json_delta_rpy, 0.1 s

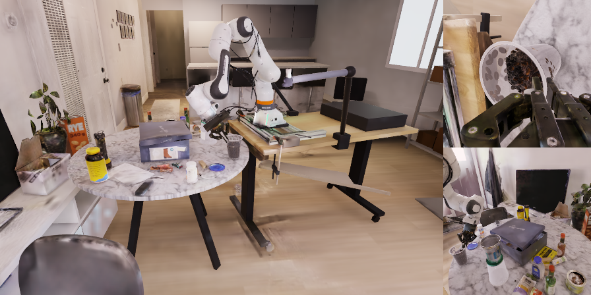R 340 244 114, -56 2 -83, 83 -4 -56, 11. Camera 779 1530 635, -28 -88 -39, -95 30 0

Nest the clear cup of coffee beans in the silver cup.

{"arm": {"position": {"x": -0.8, "y": -0.2, "z": 4.8}, "rotation": {"roll": -0.1, "pitch": 0.3, "yaw": 0.1}}}
